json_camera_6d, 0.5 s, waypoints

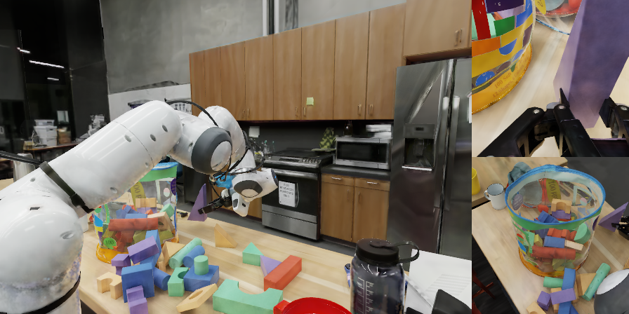R -134 217 1152, -81 42 41, 38 -15 91, 34. Camera 450, -4 -99 -14
{"arm": {"position": [-0.134, 0.217, 1.152], "rotation": [-0.447, -0.894, 0.036, 0.379, -0.153, 0.913], "gripper": 0.034}}

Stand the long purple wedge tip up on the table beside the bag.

{"arm": {"position": [-0.136, 0.248, 1.162], "rotation": [-0.460, -0.887, 0.045, 0.378, -0.150, 0.913], "gripper": 0.000}}
